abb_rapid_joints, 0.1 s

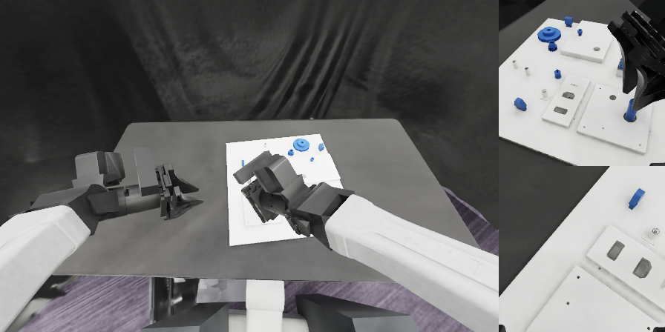R joints 38 100 67 -19 0 0, 330 9 68, 48 38 -79, 62 -79 -1, 32. L joints 11 89 61 -35 61 61, 344 182 130, 37 -82 -43, -91 -41 0, 35. Camera 157 37 547, 54 1 -84, -4 -100 -4
T_ROB_R: MoveAbsJ [38.0,99.9,67.2,-19.3,-0.3,0.0], vmax, fine, tool0;
T_ROB_R: g_MoveTo 31.7;
T_ROB_L: MoveAbsJ [10.5,89.0,60.8,-35.3,61.3,60.6], vmax, fine, tool0;
T_ROB_L: g_MoveTo 34.7;

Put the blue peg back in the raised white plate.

T_ROB_R: MoveAbsJ [38.4,101.3,65.1,-15.7,-0.3,-0.1], vmax, fine, tool0;
T_ROB_R: g_MoveTo 31.5;
T_ROB_L: g_MoveTo 35.0;
